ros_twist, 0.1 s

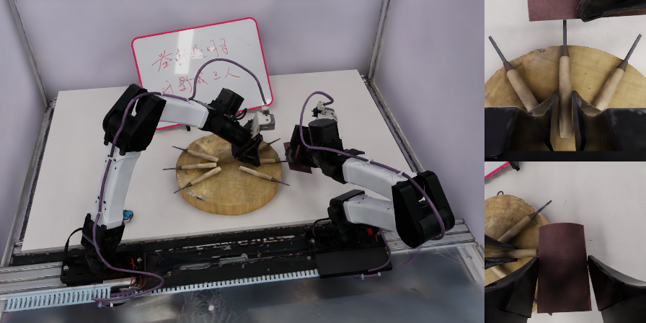R 249 -232 100, 89 10 -44, -5 -95 -32, 66. L 277 -118 64, -6 -77 -64, -100 6 2, 15. Camera -739 62 1041, 72 -10 -69, -13 -99 0

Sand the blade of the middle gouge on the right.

right_twist: {linear: {x: -0.024, y: 0.028, z: -0.044}, angular: {x: 0.05, y: 0.11, z: 0.02}}
right_gripper: {position: 0.046}
left_twist: {linear: {x: 0.004, y: 0.001, z: -0.002}, angular: {x: 0.00, y: 0.00, z: 0.00}}
left_gripper: {position: 0.028}
